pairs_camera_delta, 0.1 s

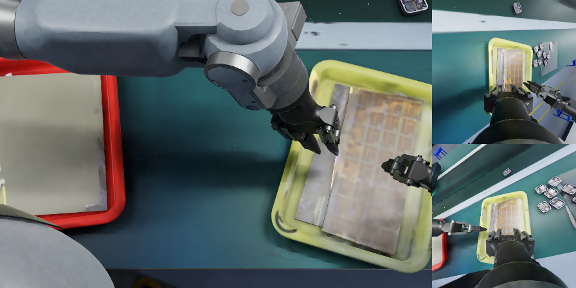R 270 40 804, -18 -8 98, 90 38 20, 41. L 167 10 818, 46 44 77, 83 7 -55, 27. Camera 841, 1 -35 -94

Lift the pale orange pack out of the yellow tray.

R: position x=+9 y=+5 z=+1 rotation rx=-0.5 ry=+0.2 rz=+0.9 grip=+1 | L: position x=+12 y=-1 z=-1 rotation rx=+0.1 ry=+0.3 rz=+1.0 grip=-2
